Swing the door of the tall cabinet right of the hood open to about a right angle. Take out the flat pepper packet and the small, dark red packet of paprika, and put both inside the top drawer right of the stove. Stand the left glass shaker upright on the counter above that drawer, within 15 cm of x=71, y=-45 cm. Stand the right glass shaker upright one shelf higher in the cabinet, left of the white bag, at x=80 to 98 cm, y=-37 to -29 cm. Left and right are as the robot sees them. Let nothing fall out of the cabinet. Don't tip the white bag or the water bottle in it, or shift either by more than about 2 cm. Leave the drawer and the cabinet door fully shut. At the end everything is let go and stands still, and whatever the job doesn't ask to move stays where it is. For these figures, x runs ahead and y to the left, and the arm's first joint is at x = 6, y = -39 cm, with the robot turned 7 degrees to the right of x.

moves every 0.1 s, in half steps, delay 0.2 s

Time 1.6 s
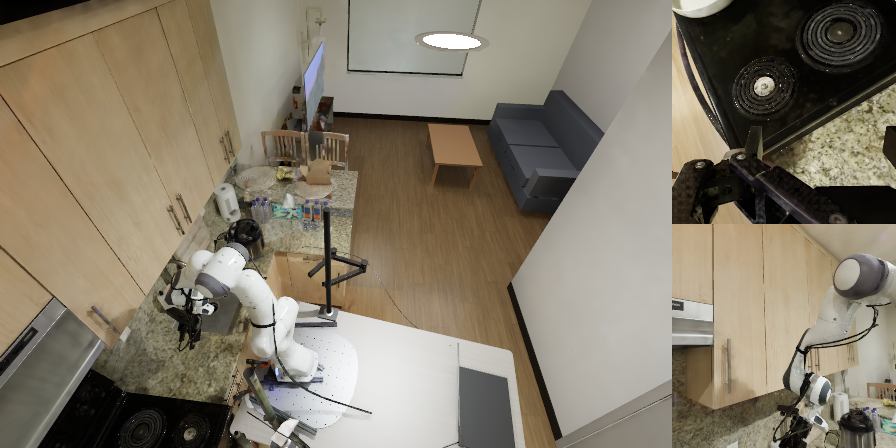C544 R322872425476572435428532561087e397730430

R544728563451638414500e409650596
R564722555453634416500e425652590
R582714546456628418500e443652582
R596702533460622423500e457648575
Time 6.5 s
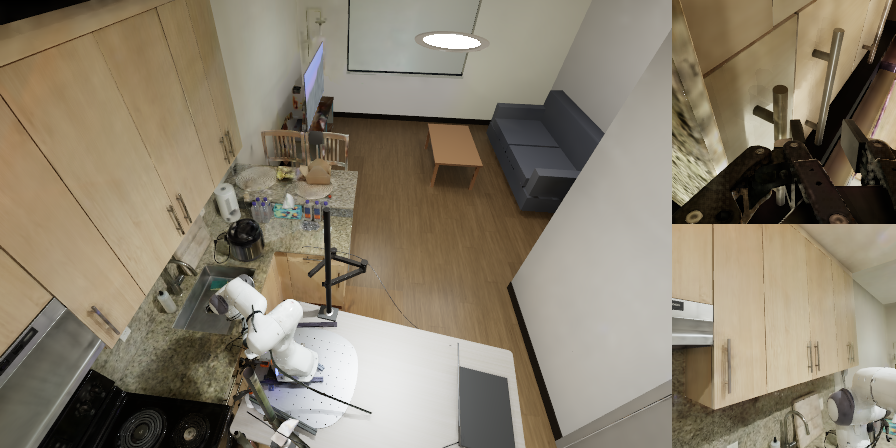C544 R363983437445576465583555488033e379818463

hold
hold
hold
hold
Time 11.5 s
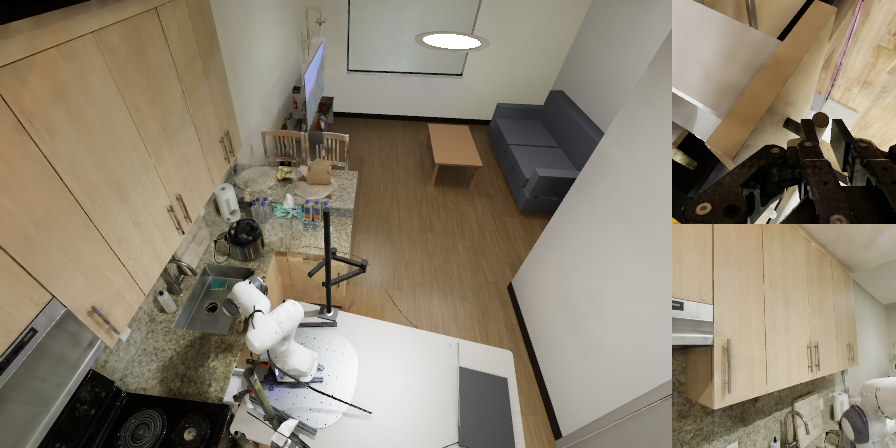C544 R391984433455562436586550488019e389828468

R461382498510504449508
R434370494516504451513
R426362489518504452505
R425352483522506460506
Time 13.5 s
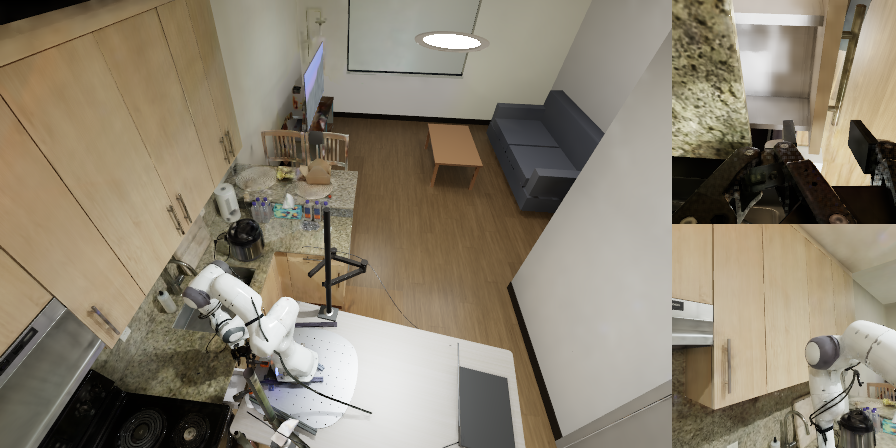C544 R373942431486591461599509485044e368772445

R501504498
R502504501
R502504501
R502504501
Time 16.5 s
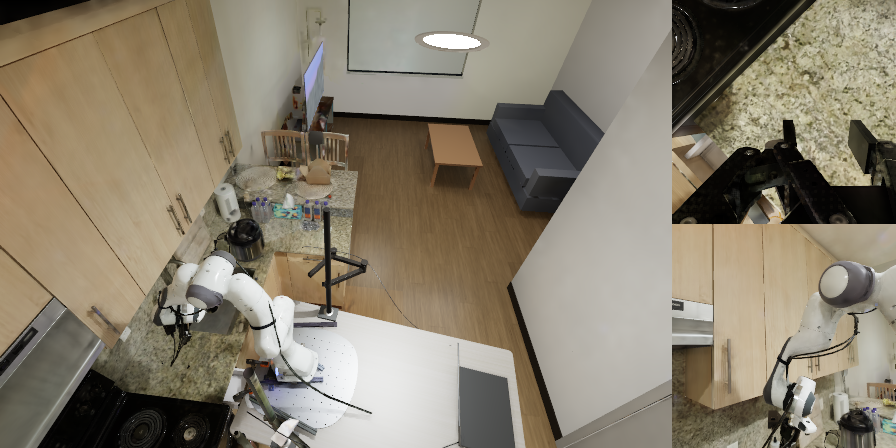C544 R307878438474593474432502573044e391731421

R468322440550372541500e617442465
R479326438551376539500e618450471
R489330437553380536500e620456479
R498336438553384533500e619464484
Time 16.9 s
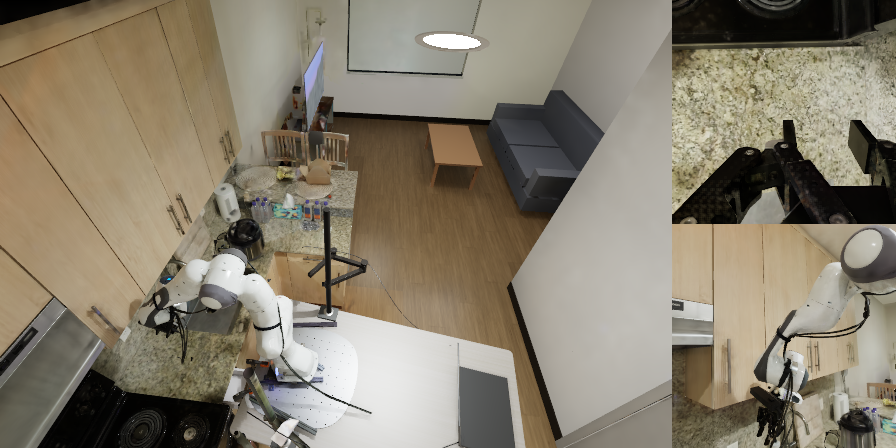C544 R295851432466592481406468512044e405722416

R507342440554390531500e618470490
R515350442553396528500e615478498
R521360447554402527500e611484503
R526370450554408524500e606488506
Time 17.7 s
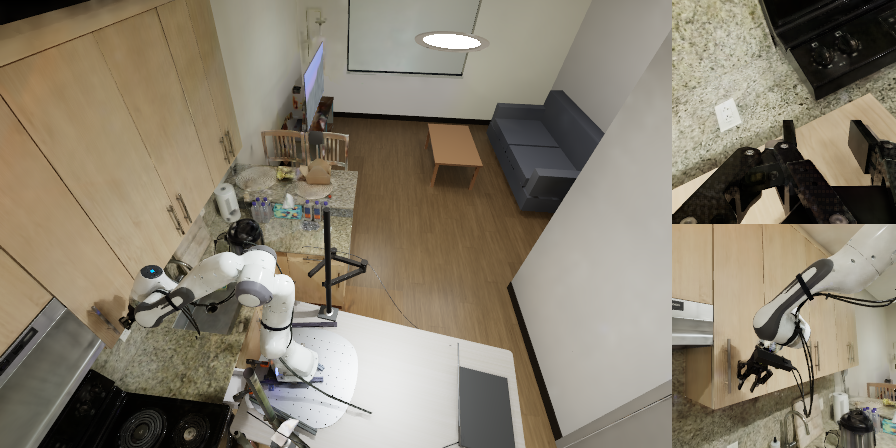C544 R289800418446583491470471409044e435715413

R536428471538446511500e567506519
R536444476533454508500e557506519
R532458481527464506500e548506518
R529474486521472502500e538506516
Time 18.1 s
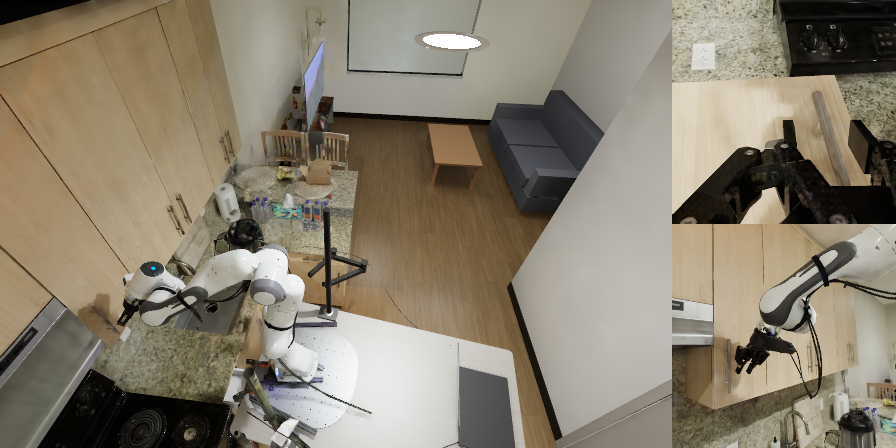C544 R291785414439579493499490400044e445716414

R525488488513480499500e526504515
R521502490508488496500e515502513
R519510493504492493500
R516514494503494492500
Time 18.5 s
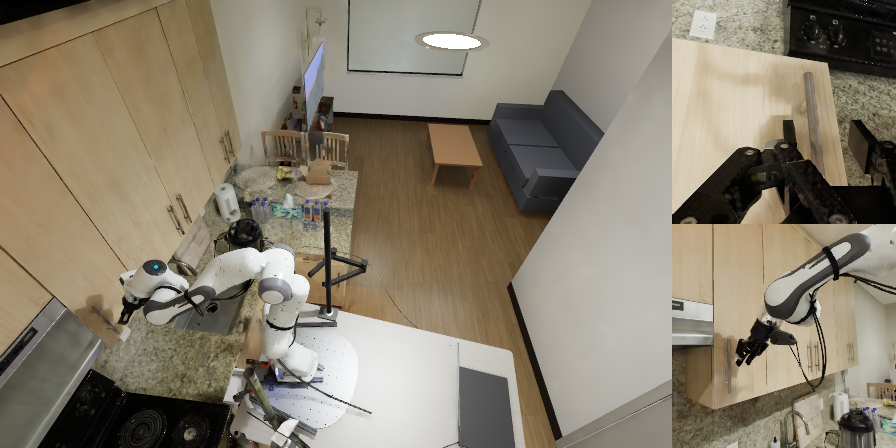C544 R293780413436577493509499400044e449716415

R516514494500496493500
R516514494500496493500
R516514494500496493500
R513510494499496494500
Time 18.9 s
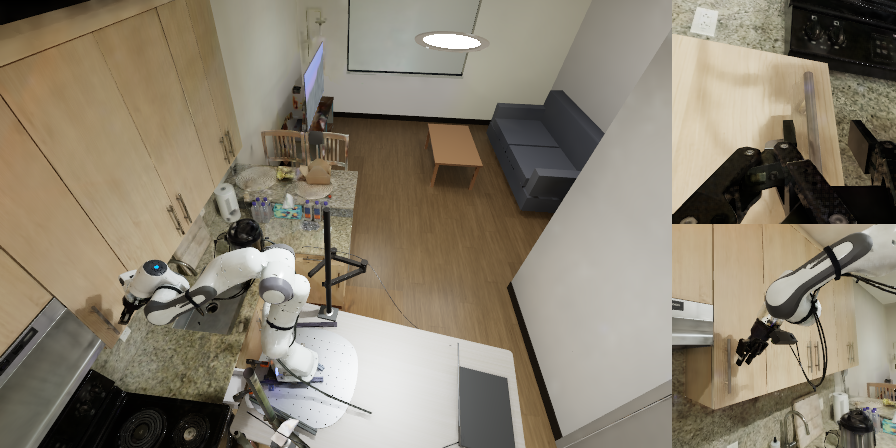C544 R293780413437577493511501401044e450716415

R509506497
R506502499
hold
hold
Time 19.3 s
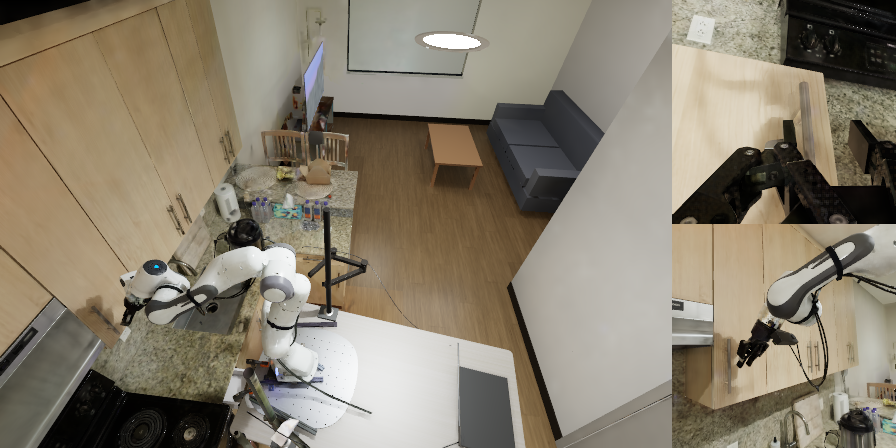C544 R295781412439578492512500401044e450716416

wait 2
R471512497
R444524494
R425532493
R402538492
R385540492
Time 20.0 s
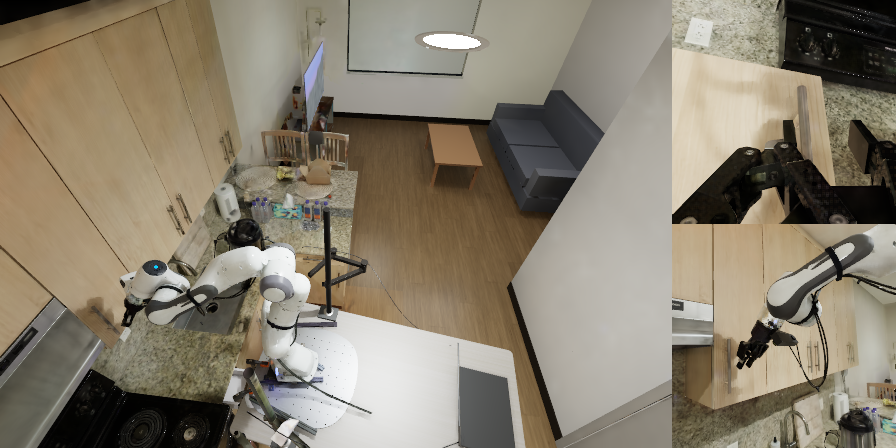C544 R294783412439579492513500401044e448716417

R401530494
R411526496
R421522495
R439512498
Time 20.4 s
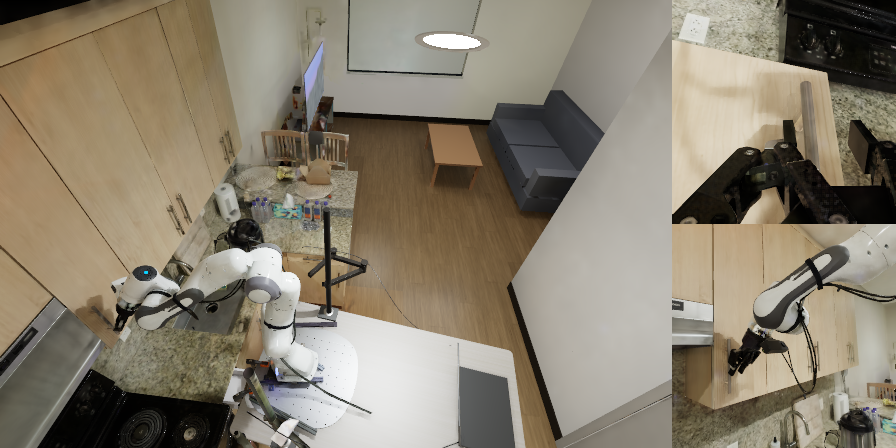C544 R285789410440580492514500401044e438715415

R452504499
R461500500498502503460
R468496500498502503460
R471496500498502503460
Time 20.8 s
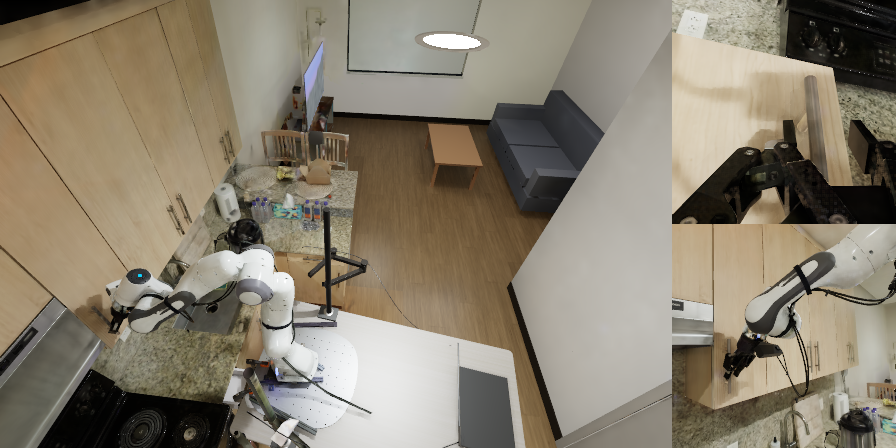C544 R280792410440580492514501401040e431715414

R472498498498502503468
R474500499498502503477
R479502498499502502486
R481502497501502503487
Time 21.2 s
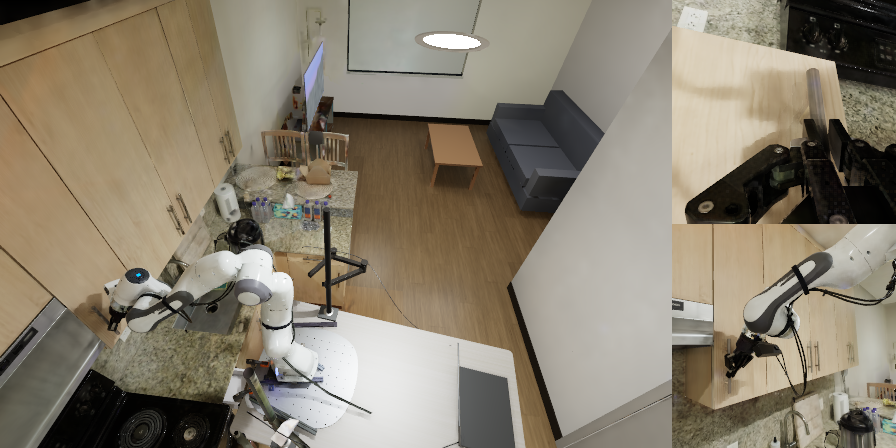C544 R278791410440580492513500401013e431716414

R481502497501502503487
R481502497501502503487
R481502497
R481502497
R481502497
R481502497
R488502497
R492502497501500503490
R501502498501498503490
R509502497
R527502499501492503490
R545502501501490503490
R574502509501484503490
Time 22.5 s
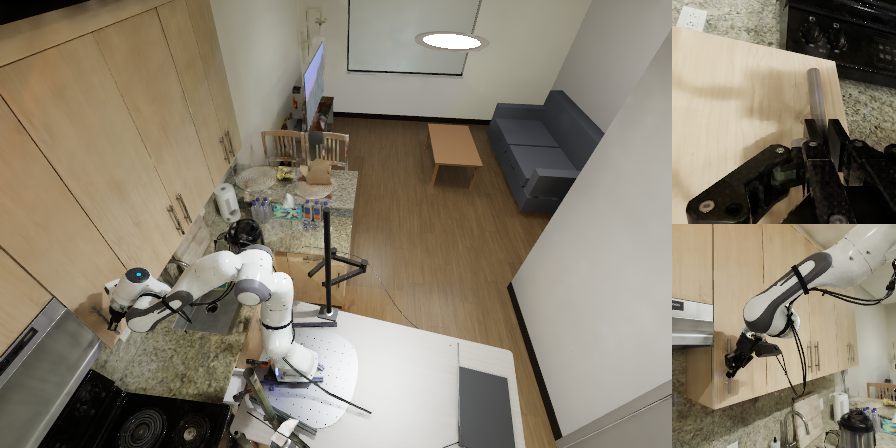C544 R278791410440579492514500401012e431716414

R601502515499480502490
R595502516499484502490
R608502526497484501490
R614502538498484499490
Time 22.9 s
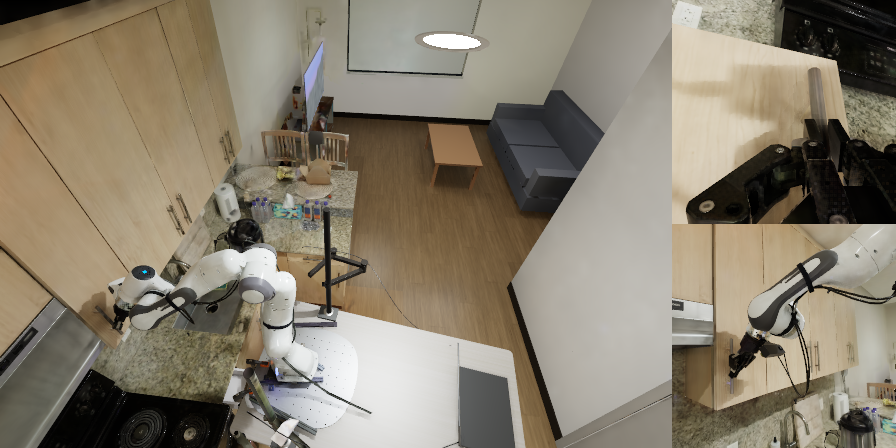C544 R283791411440579488521501402012e435715416

R623502546497482498490
R604502543497488498490
R601502554497488498490
R599502564497486501490
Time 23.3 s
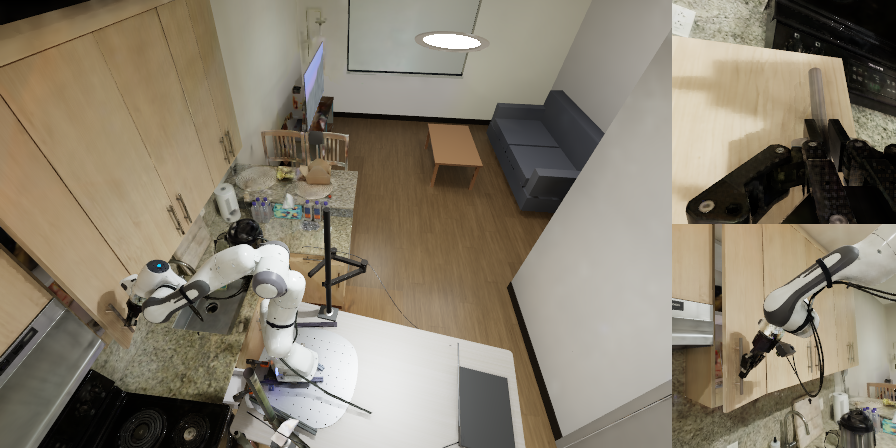C544 R294791413441579482530501405012e445716420

R602502574497484501490
R589502569499488502490
R583502580499488502490
R578502588501488503490
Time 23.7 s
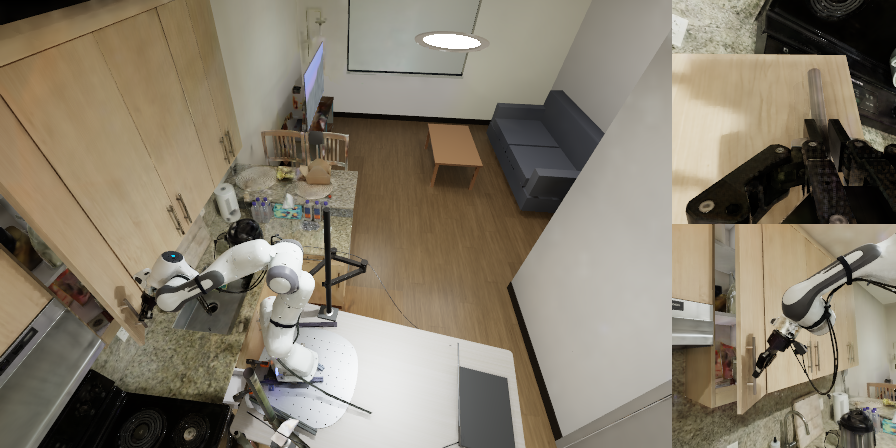C544 R305791418444579476539500408013e456719425

R577502597502486501490
R564502591503490502490
R558502599503490502490
R551502607506490502490
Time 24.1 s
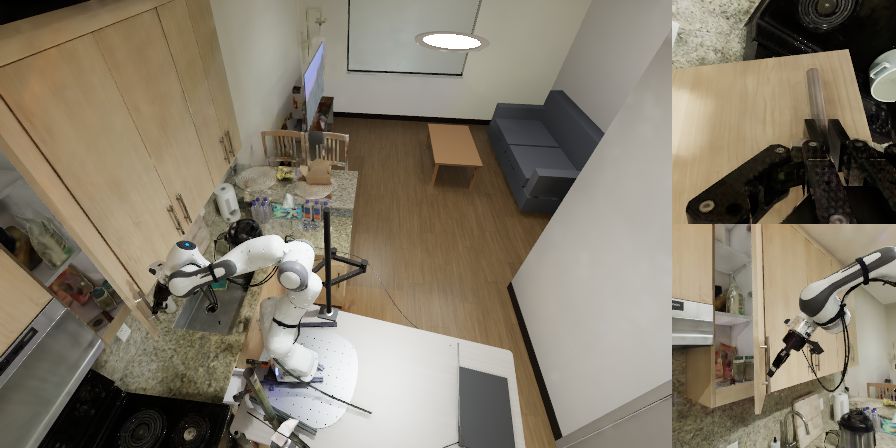C544 R315791426447579469548498412012e465722430

R549502617506488502490
R538502605507492500490
R529502611507492500490
R521502615508492498490
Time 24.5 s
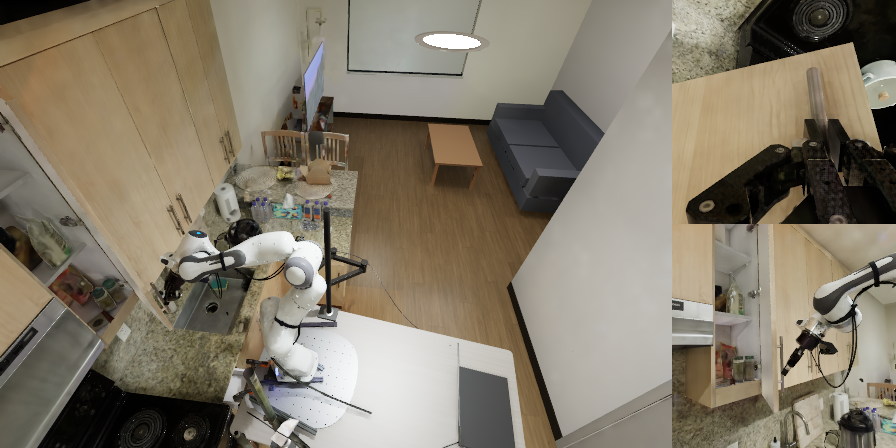C544 R322791437449577463556497417012e471726434

R516502617508490498490
R506502617508490498490
R497502611508488498490
R489502591508490496490
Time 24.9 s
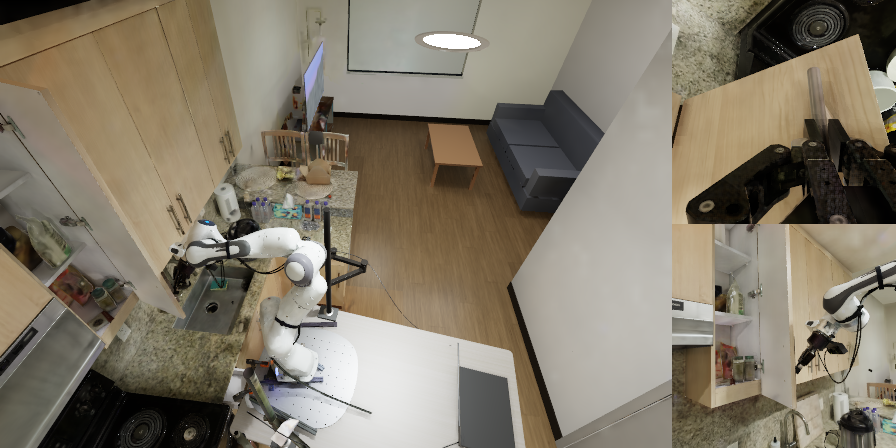C544 R327791450450577459562498421012e472727437

R484502574508492496490
R481502550508494496490
R480502533508496496490
R482502517506500494514
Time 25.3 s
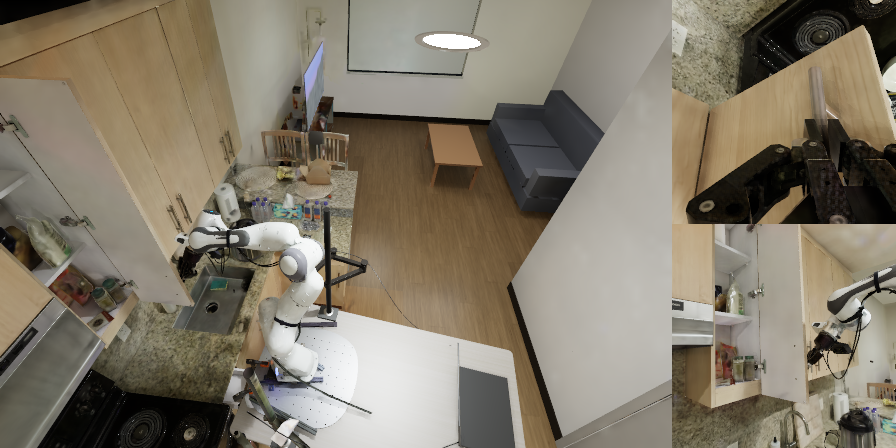C544 R328791463452576457566499425012e468727440

R483502508505502496500
R483500503505502496510
R492502502
R511496512
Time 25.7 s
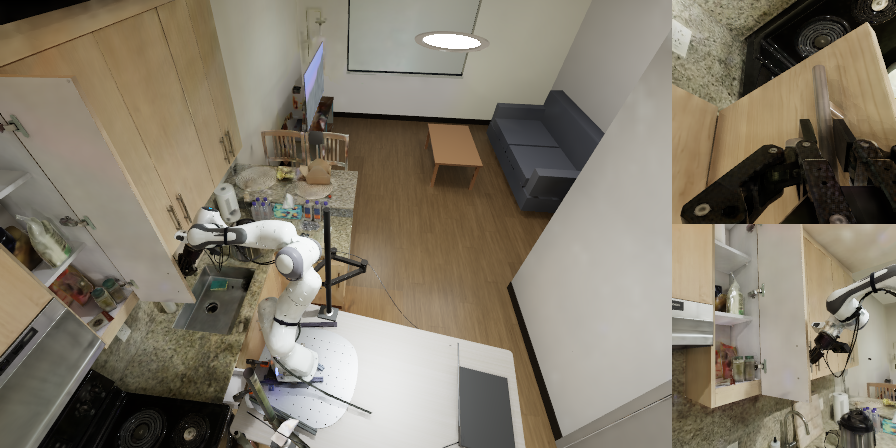C544 R327790465453578457568500426025e465726441

R523490523
R529488525
R537486525501502496511
R540486520501500496511
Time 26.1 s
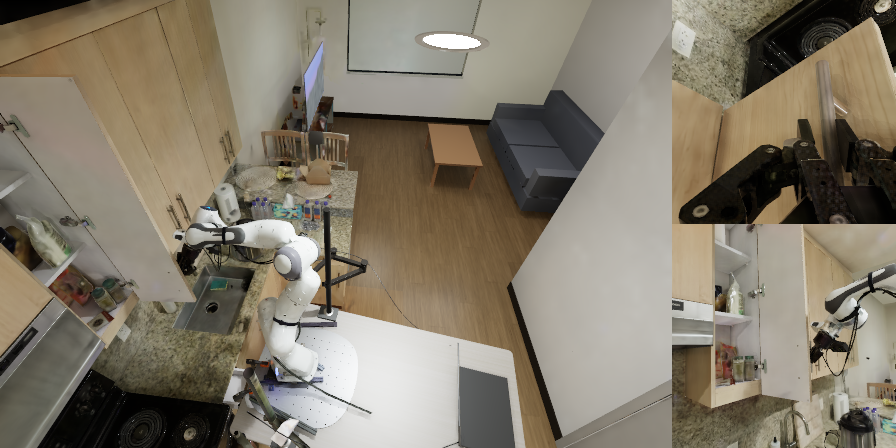C544 R326790467453578458567501426022e464726441

R539488514501498496509
R537490510
R536492507
R534492506
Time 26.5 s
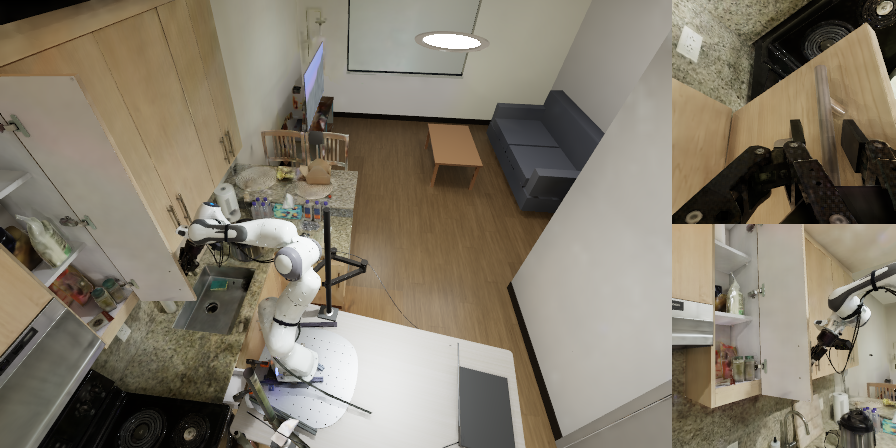C544 R329787471453578459566501425033e465726440

R534494506
R533494505
R529498503
R526500498
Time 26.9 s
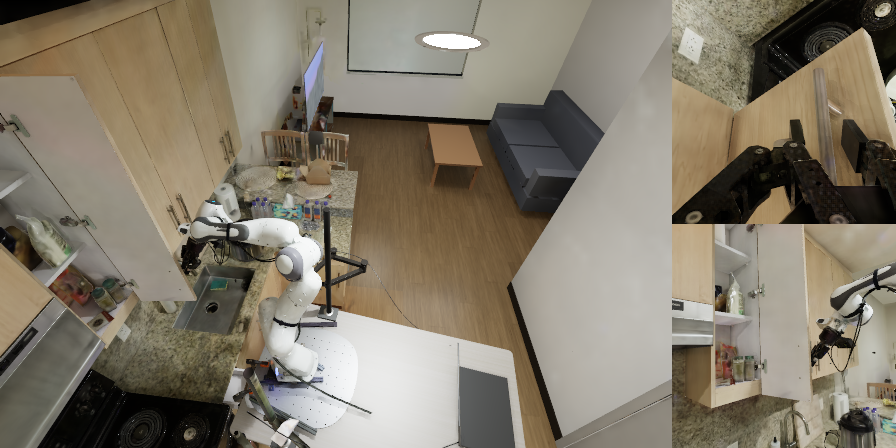C544 R331786473453578459566501425034e466726440

R524502497
R522502496
R522502496
R519500496
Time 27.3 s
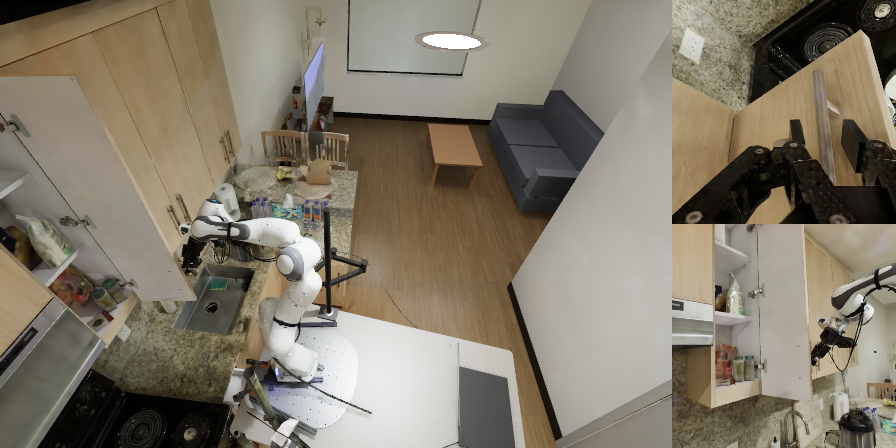C544 R332786473453578459566501425034e467726440

R512498496
R508498496
R502500494
R499502494
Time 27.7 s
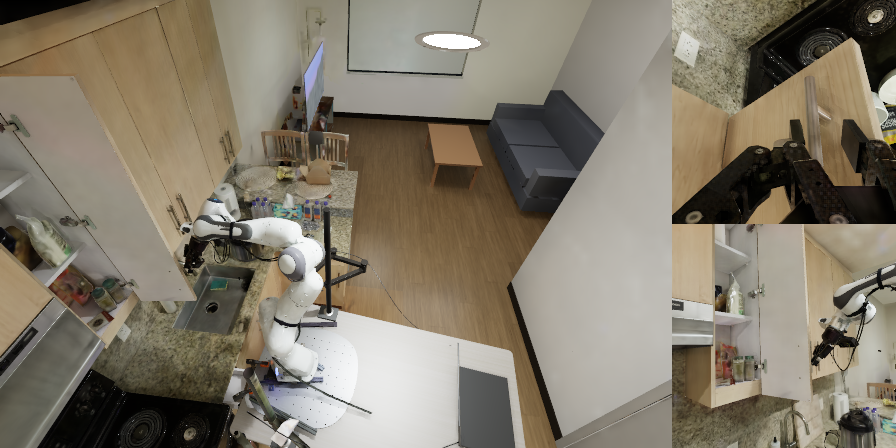C544 R334786473454579458568500426034e468727441

R499504494
R499504494
R498504496
hold
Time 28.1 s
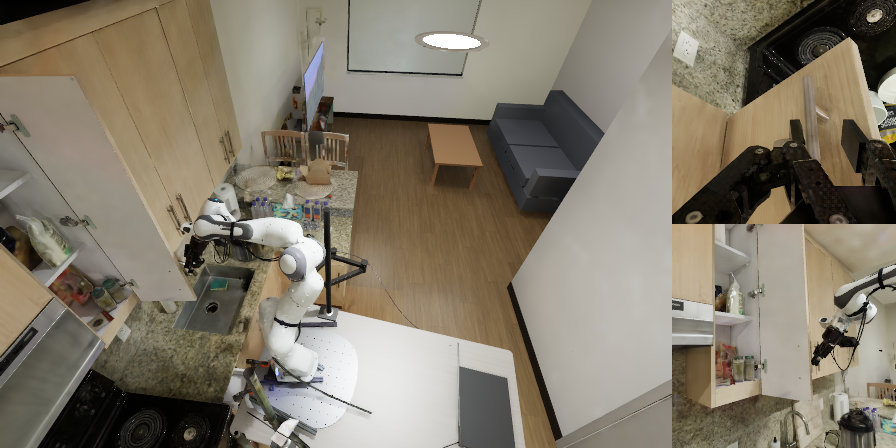C544 R334786473455579458567500426034e469727441

hold
hold
hold
hold
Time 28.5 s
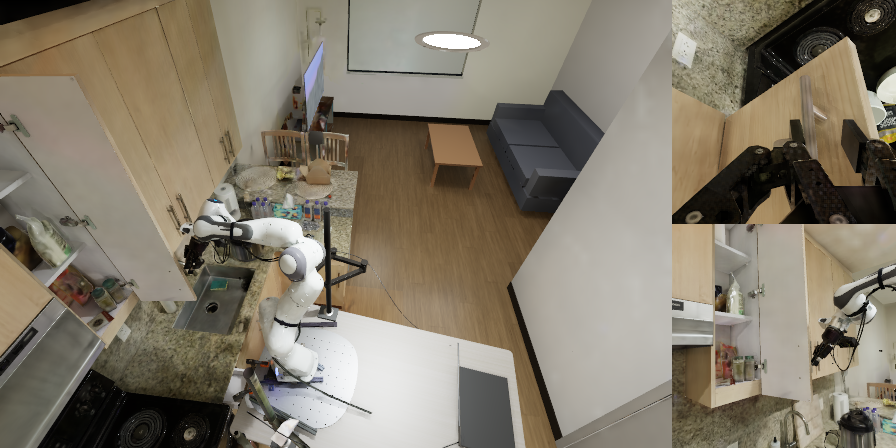C544 R334786472455579458567499426034e469727440

hold
R515494496495516497500
R531488487489530491500
R543484476486540486507
R546480468483546486507
R541480457480548487509
R536480454480548487500
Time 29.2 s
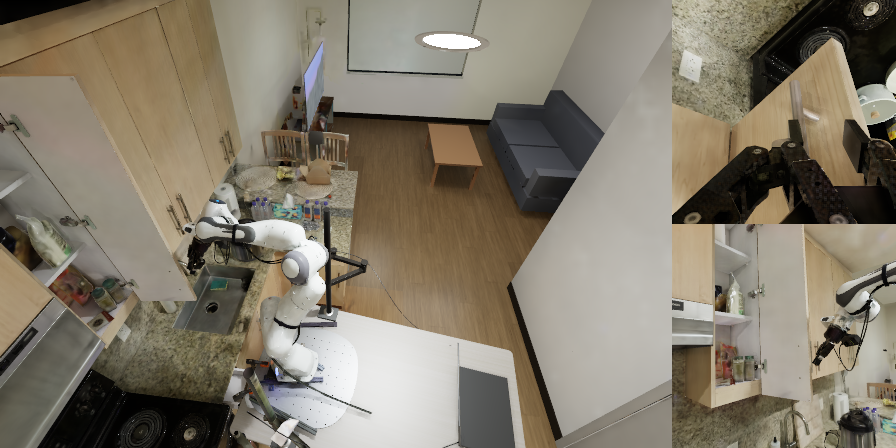C544 R338785471454580461556492417038e472727436

R527480449479548488508
R520480446479550488500
R512480443479550488506
R507482442479550488500
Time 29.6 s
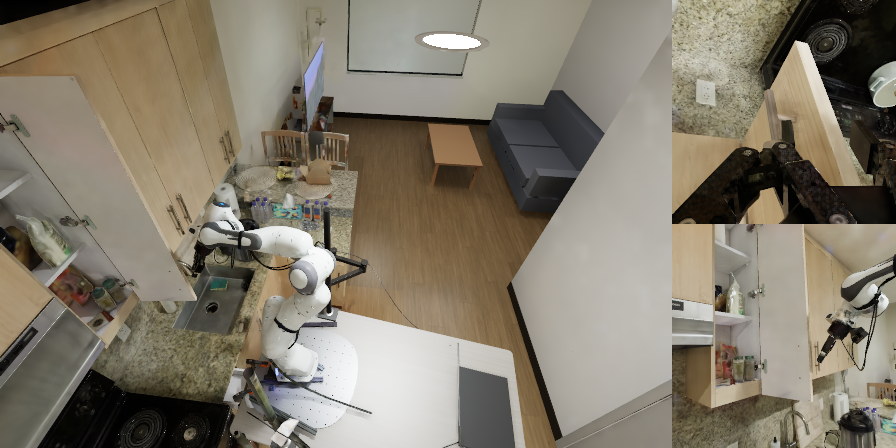C544 R344782465453582467533481407047e479728427

R503482442478550490507
R499484441478552490500
R494484441480552491507
R490484440480552491500
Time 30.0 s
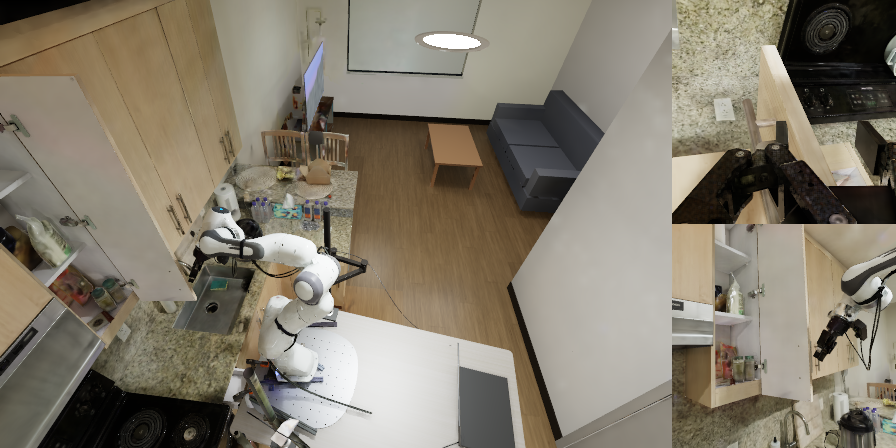C544 R346779457451583472506471404055e483729418

R485484439480552491508
R481484442478552493500
R476484443478552493507
R473486443478552493500
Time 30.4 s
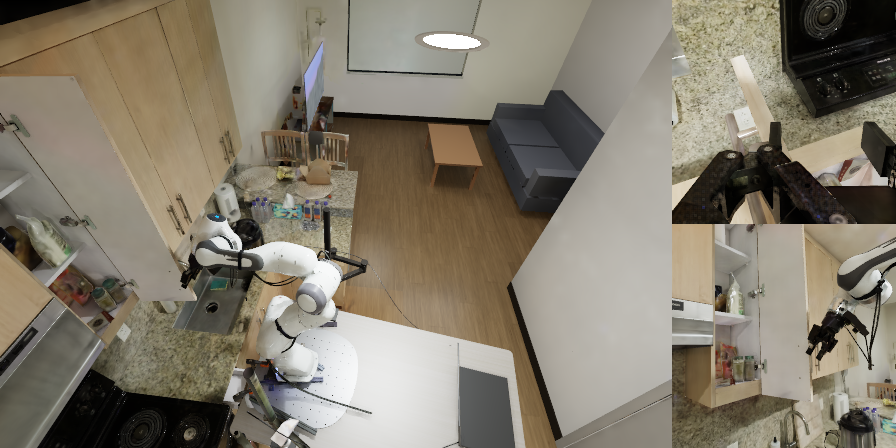C544 R344777449450584478479464409063e485730410

R466486446478552493507
R464488449480552494500
R457488452479552495507
R454490454479552495500
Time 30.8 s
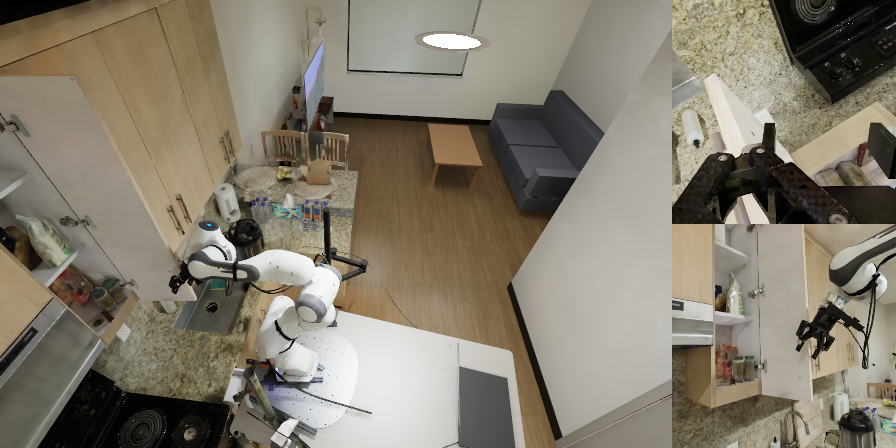C544 R341775440449585485455458421070e484730404

R447492460479552495507
R441496463479552495500
R433496467478552497508
R425494469478552497500
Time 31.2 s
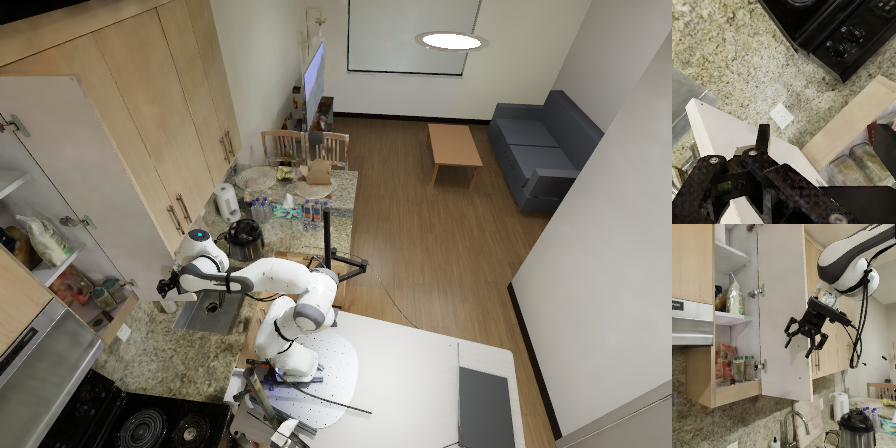C544 R335773433448585492435454440078e481729398

R417492473478552497506
R410490476475552498500
R402492480474552499500
R396492483472550498500
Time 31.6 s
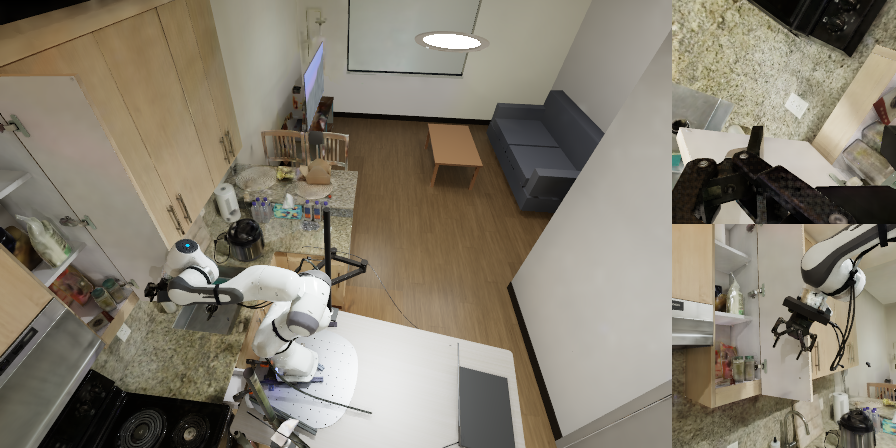C544 R327774427447585499421451463086e475727393

R389494490472550498500
R385496495469550499500
R379496505469548499500
R377498511467548499500
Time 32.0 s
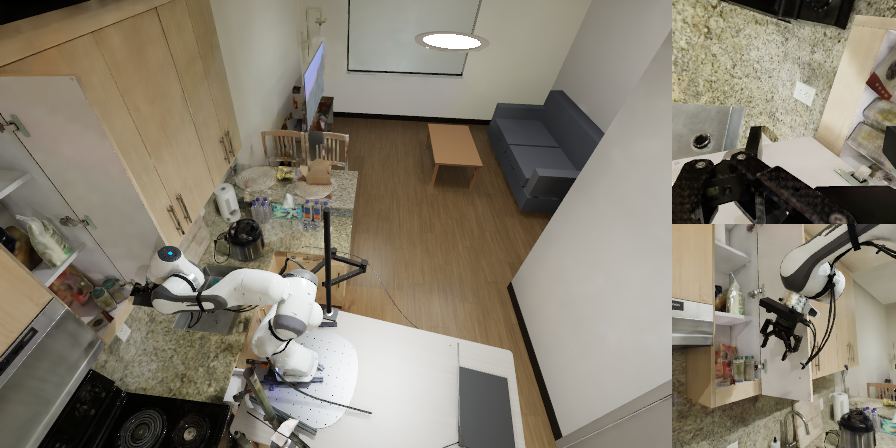C544 R316774425448585505415448490087e465722391

R402496514474534499500
R401496518476532500500
R400496524476534500500
R412494520478528500500
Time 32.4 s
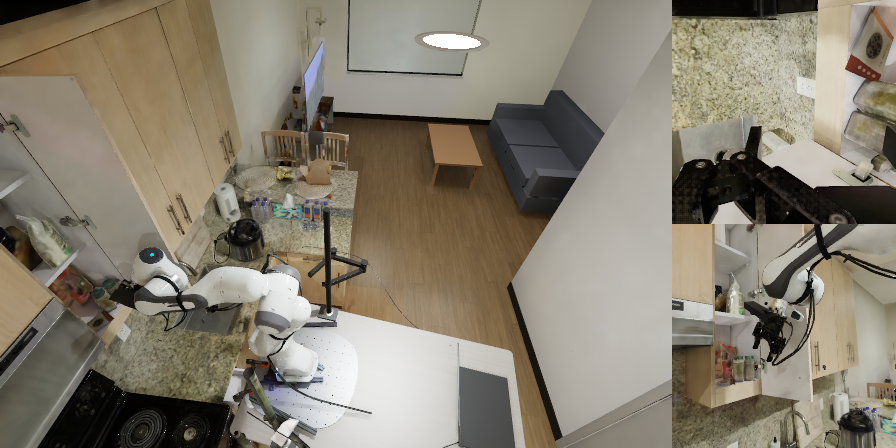C544 R302775426449586506416449516087e451718392

R407496524477528499500
R407496527476528500500
R408496530477528502500
R428496521483520500500
